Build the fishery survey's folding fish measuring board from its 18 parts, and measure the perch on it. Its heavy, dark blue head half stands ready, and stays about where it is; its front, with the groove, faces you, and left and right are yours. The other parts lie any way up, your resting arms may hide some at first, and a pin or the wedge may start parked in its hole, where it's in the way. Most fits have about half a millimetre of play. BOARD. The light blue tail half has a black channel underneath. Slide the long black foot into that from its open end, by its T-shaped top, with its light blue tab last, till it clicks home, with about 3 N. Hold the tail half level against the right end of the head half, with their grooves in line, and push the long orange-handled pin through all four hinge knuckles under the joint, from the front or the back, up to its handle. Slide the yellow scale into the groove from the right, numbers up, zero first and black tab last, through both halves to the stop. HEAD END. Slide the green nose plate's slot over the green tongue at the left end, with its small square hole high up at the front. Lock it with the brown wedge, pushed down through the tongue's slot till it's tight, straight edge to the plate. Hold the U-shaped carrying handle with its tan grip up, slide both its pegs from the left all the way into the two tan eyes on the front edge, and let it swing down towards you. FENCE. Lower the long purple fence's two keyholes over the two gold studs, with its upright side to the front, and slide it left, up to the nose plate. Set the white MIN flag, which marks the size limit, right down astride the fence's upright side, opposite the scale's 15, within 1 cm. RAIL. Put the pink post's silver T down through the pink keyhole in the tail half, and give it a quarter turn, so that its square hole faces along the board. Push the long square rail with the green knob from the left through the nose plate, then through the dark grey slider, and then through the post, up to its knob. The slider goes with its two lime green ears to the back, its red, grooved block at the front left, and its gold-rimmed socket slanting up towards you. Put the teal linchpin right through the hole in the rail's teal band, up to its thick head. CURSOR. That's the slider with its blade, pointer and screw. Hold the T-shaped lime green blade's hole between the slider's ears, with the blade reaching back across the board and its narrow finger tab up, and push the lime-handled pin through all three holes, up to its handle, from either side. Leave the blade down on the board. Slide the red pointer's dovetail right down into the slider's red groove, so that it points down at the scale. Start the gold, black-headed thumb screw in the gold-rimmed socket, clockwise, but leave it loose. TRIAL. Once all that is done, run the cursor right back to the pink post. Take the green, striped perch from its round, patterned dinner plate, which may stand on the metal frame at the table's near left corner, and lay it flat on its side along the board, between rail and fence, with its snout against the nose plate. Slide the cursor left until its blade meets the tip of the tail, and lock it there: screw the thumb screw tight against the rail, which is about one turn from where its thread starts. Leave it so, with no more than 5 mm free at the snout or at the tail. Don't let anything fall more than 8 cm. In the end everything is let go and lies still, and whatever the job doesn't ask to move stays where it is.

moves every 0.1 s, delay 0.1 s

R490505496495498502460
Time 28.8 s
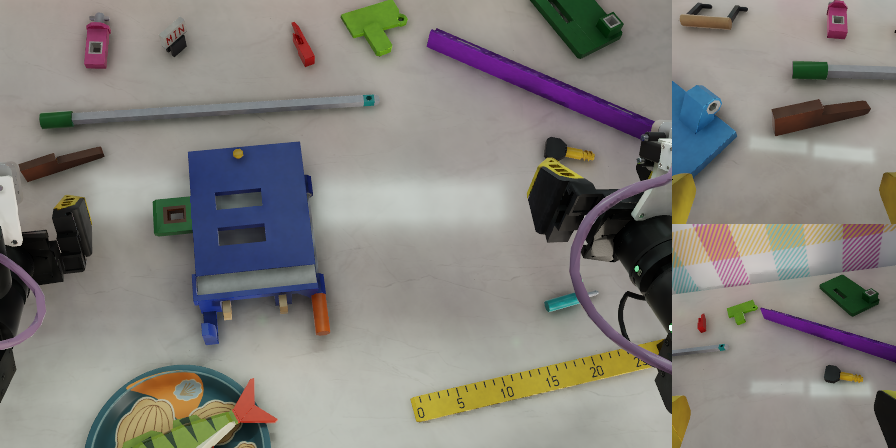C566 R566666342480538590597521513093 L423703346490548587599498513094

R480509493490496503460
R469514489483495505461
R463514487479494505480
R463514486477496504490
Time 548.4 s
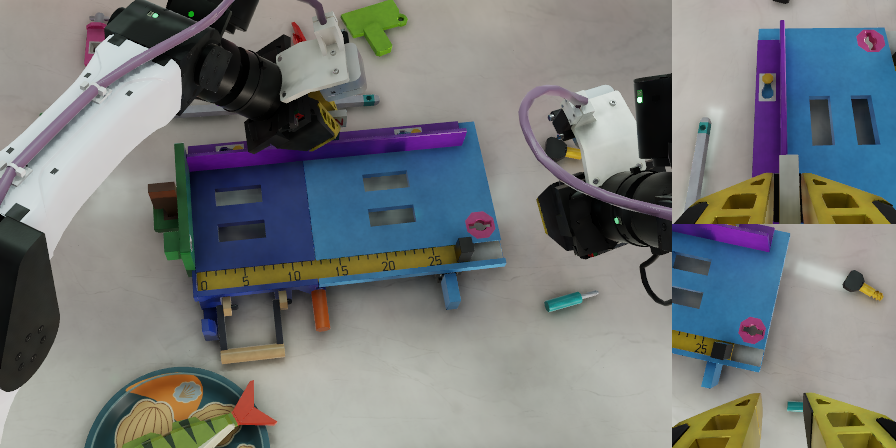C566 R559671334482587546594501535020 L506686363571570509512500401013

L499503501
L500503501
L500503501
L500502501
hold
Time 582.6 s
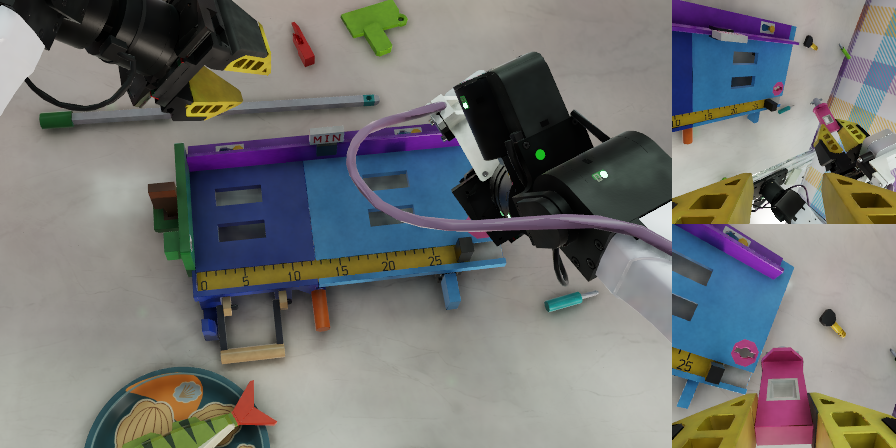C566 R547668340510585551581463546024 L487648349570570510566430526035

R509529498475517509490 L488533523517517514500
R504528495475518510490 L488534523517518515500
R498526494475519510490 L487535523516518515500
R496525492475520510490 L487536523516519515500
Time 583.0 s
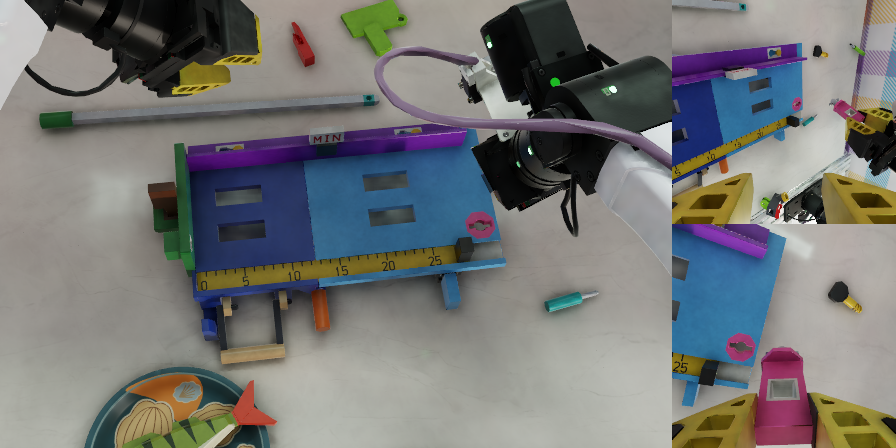C566 R551672344509594534590477537024 L485650355566574514574433502035

R492524491474521511490 L486538521516519516500
R489524489474522511490 L486538521516520516500
R490528488477519509490 L486538522515520516500
R491534485479516507490 L486539523515520516500
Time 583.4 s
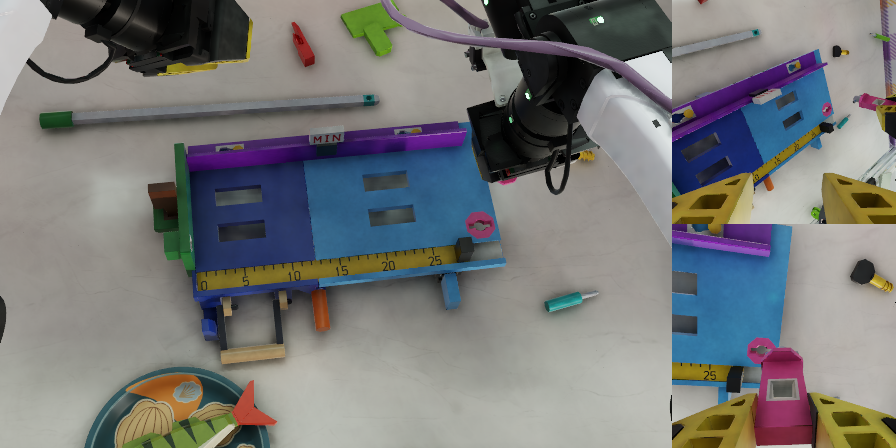C566 R548674347504598519597492523024 L482654359561577517579443477035

R495537484483511504490 L485541522514521517500
R498538487487507503490 L485542520514521517500
R500533489489505501490 L485541521514521517500
R500529491490504501490 L485542521513522517500
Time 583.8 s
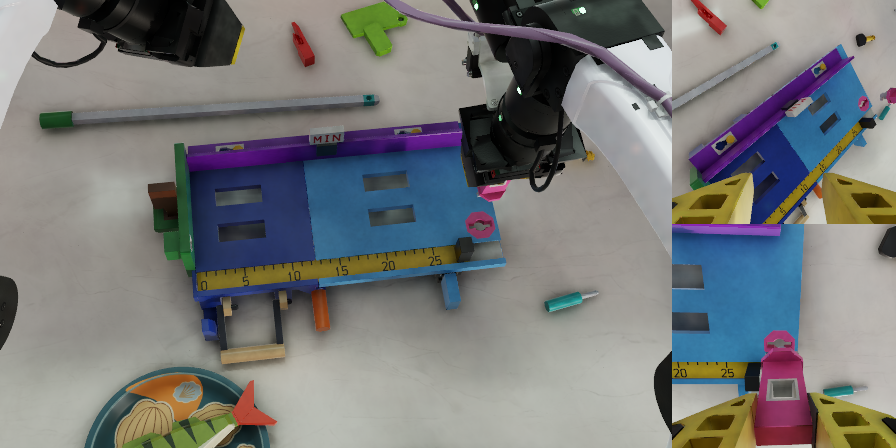C566 R547679344501600509599497515024 L478658364555581520578458454035

R499522495493504501490 L485544522513522517500
R500521496493503501490 L484546523512522518500
R500521496493503501490 L483545521511522518500
R500521495493503501490 L484545522512523517500
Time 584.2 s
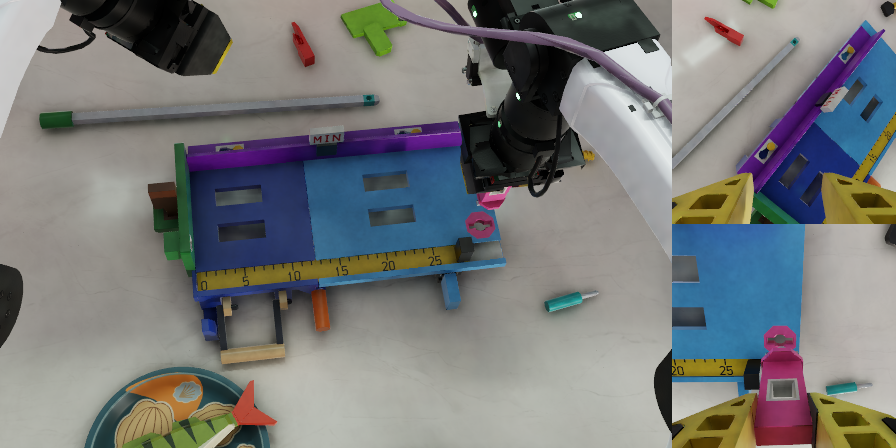C566 R546680344501600507599498514024 L475663368549584522571475435035

R500520495493502500490 L483546521511523518500
R500515496495501500490 L483546520511523518500
R500507498 L483550521510523518500
L483553522509524518500
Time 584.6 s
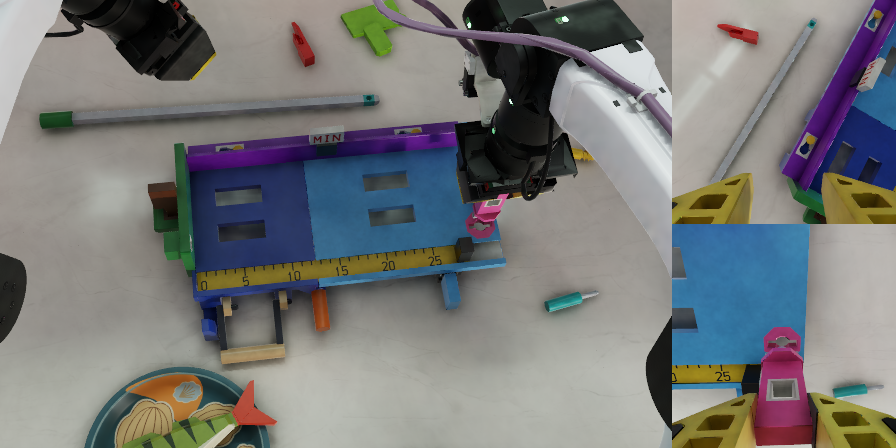C566 R546686343501600502599499513024 L470667372543587523558493419035

L483556522508524518500
L482558522508524518500
L482558520508524518500
L482558519507524518500
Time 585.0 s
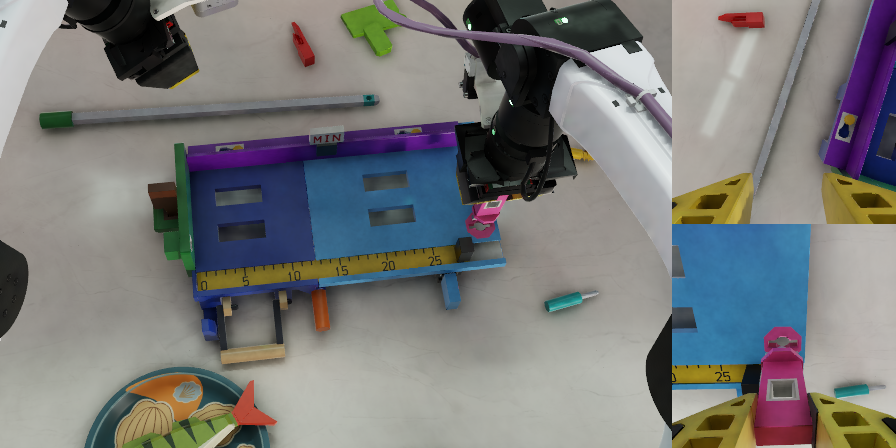C566 R546686343500600502599499512024 L466675375536590523539507408035

L486549516506518514500
L488546514504515512500
L489547510502513511500
L490541510503511510500
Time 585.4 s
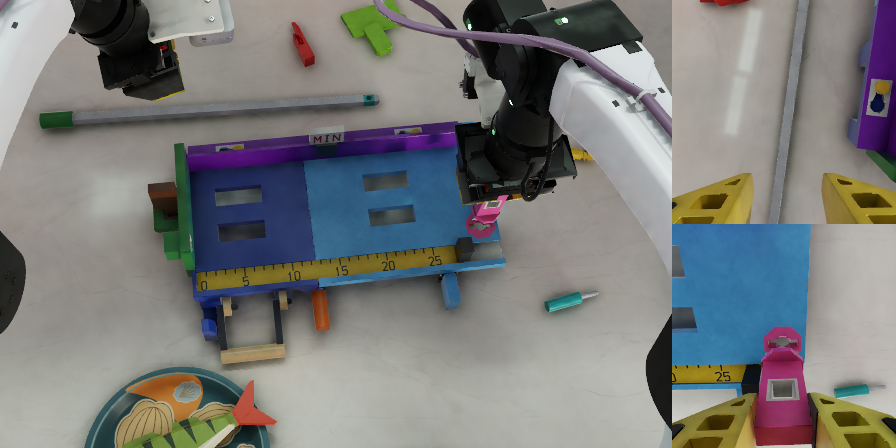C566 R546686343500600502599499512024 L463684377531592522522516404035

L490540508502510509500
L491533507501507508500
L492527507501505506500
L493526506501504505500
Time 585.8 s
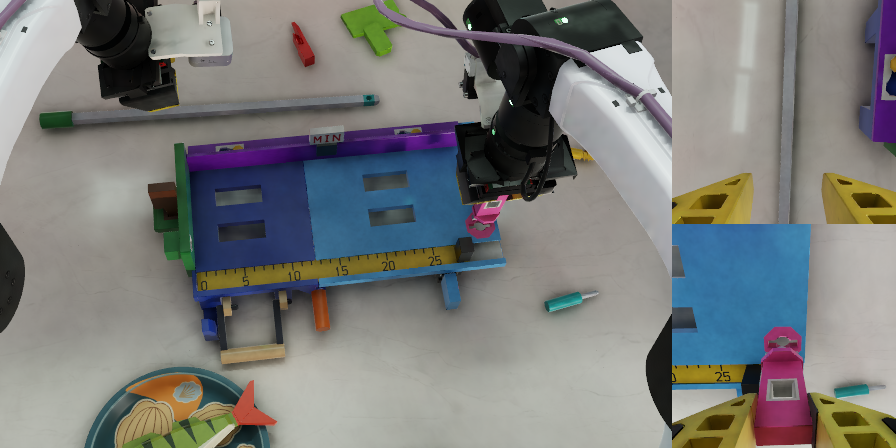C566 R546686343500600502599499512024 L462689378528593521514518403035

L493529503500503505500
L493529501499503505500
L493523502500503505500
L494516504502502504500
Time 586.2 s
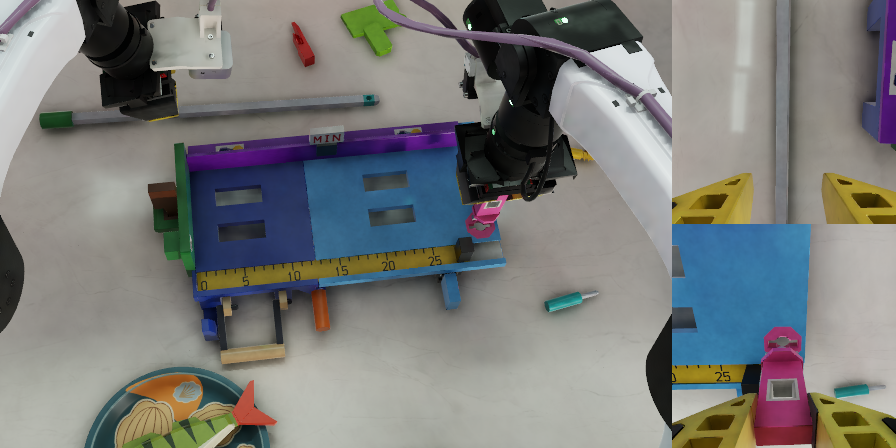C566 R546686343500600502599499512024 L461694377527594520511517402035

L494514504502502504500
L494512503501502504500
L495507504502501504500
L495506504502501503500
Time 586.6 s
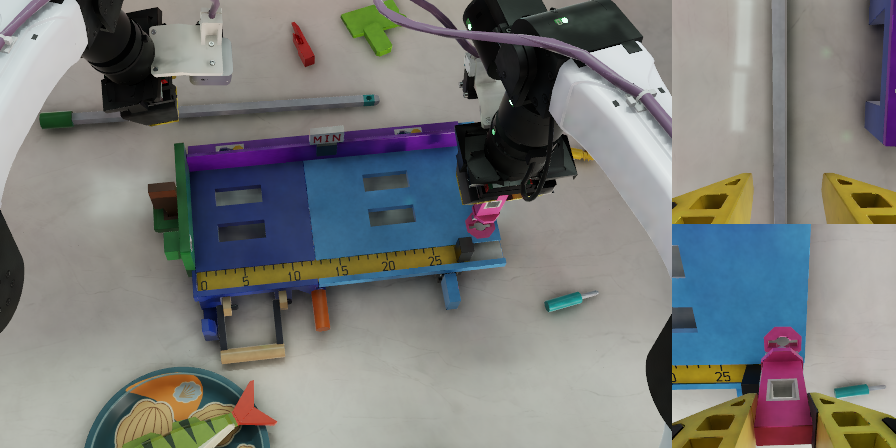C566 R546686343500600502599499512024 L461697377527594519510517402035

L495506504502501503500
L496506503501501503500
L496505501
L498504501
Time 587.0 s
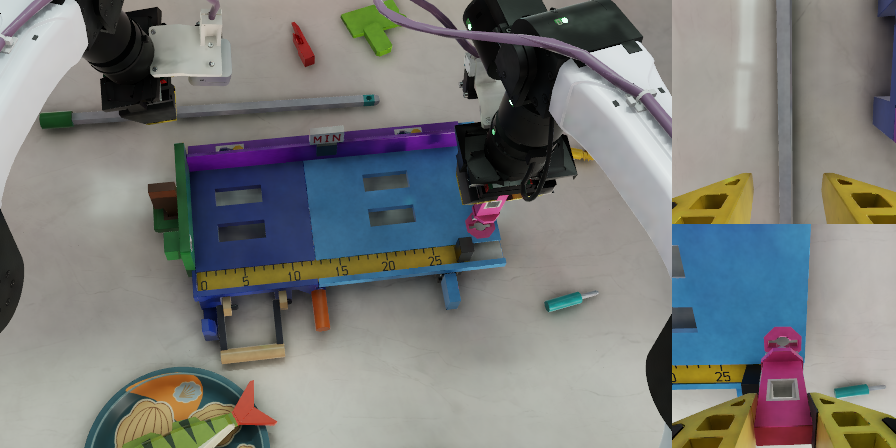C566 R546686343500600502599499512024 L460697378525595521509519402035

L499504500
L500504499
L500503499
L500503499
L500503499
L500503499
L500503499
L500503499
L500503499
L500502499
L500502499
L500502499
L500502499
L500502499
R500502500
R501505499
R501507499
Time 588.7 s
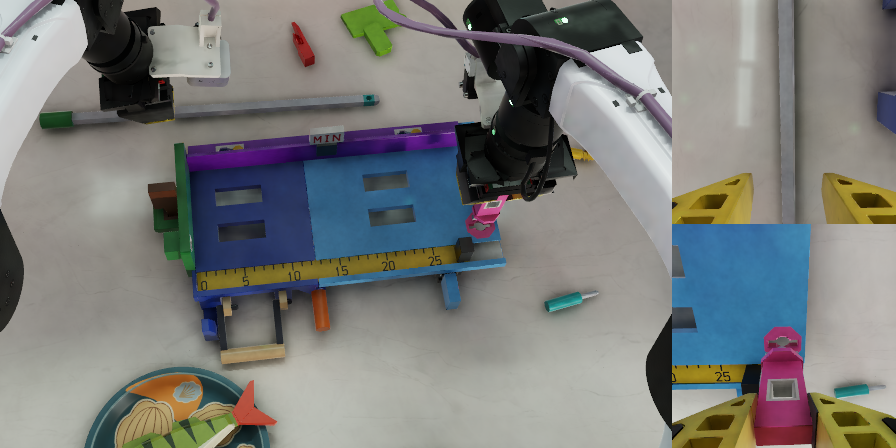C566 R547686343500600501599499512024 L460697379524595521509519402035

R500508501
R499507504
R498505505503500500490
R498503505503501500490
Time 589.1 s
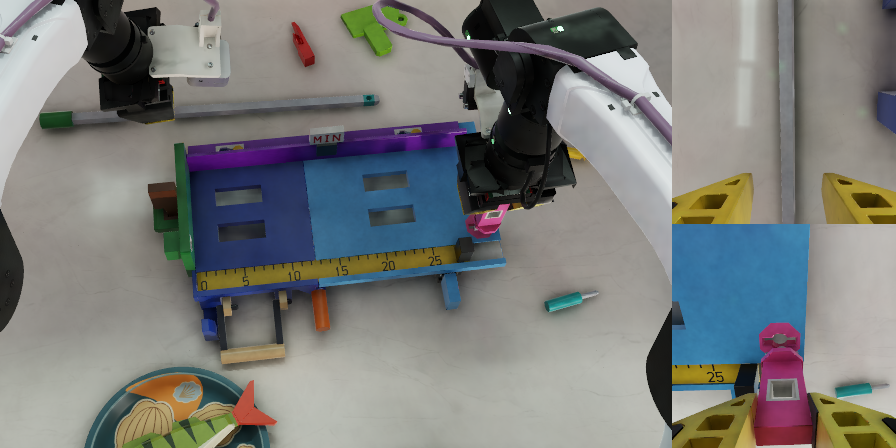C566 R547689341501600499599499512024 L460697379524595521509519402035

R498500505503500501490
R498500505503500501490
R498500504
R498500504
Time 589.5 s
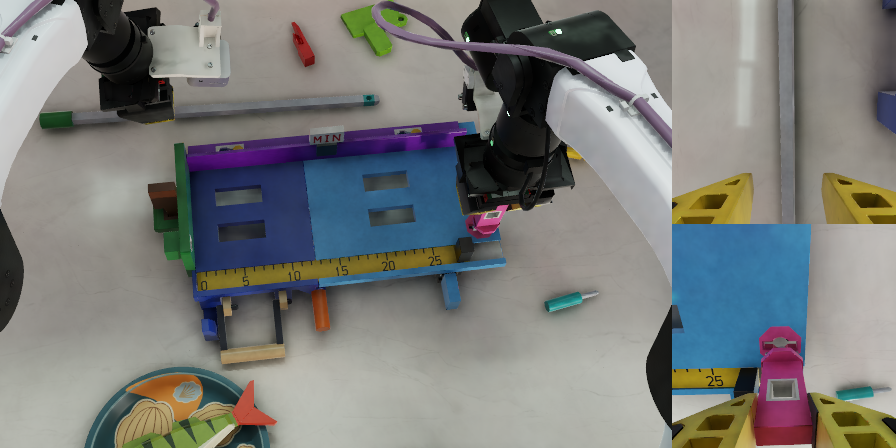C566 R547690342501600500599499512024 L460697379524595521509519402035

R498499503
R498499503
R499500501
hold
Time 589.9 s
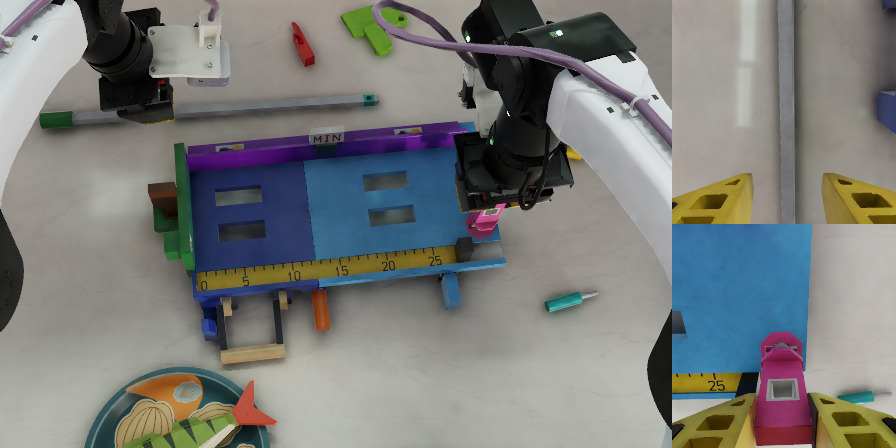C566 R547690343500600502599499512024 L460697379524595521509519402035

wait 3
R500501500
R500502500
R500504500
R500505500
